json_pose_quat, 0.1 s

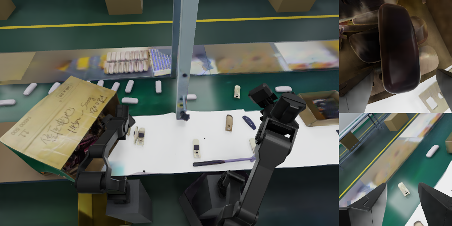R 221 -357 374, 82 -46 -34, -58 -64 -51, 32. L 299 280 57, 40 38 -84, 73 -68 4, 63. Camera -154 27 894, 55 -3 -84, -5 -100 0
{"right": {"position": [0.221, -0.357, 0.374], "rotation": [0.018, -0.700, 0.426, -0.572], "gripper": 0.032}, "left": {"position": [0.299, 0.280, 0.057], "rotation": [0.097, -0.876, -0.388, -0.269], "gripper": 0.063}}

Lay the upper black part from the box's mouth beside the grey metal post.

{"right": {"position": [0.217, -0.355, 0.382], "rotation": [0.016, -0.691, 0.423, -0.586]}, "left": {"position": [0.302, 0.290, 0.044], "rotation": [0.095, -0.860, -0.436, -0.247]}}
